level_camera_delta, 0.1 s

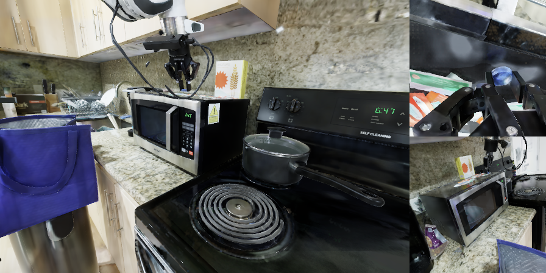R -74 4 650, 14 94 32, -91 0 40, 26. Camera 329, 1 29 96, 100 -5 0

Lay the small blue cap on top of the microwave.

R499515517502499500474
